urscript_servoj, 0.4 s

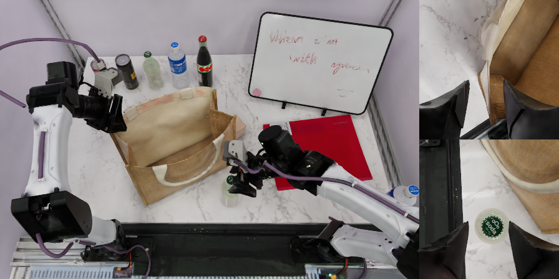R joints 45 65 48 -25 -33 -25, 155 -30 174, 5 83 -55, 100 -7 -2, 52. L joints 10 82 88 -71 30 32, 300 290 241, 43 -43 -79, -51 -84 18, 44. Camera -157 -1 970, 48 4 -87, 1 -100 -4
servoj([0.7788, 1.1270, 0.8320, -0.4319, -0.5737, -0.4278]) # right
rq_move(99) # right
servoj([0.1812, 1.4361, 1.5273, -1.2402, 0.5230, 0.5551]) # left
rq_move(122) # left

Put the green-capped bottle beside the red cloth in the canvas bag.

servoj([0.7892, 1.1345, 0.8082, -0.3652, -0.5467, -0.3949]) # right
rq_move(123) # right
servoj([0.1727, 1.3973, 1.5026, -1.1865, 0.5130, 0.5396]) # left
rq_move(145) # left
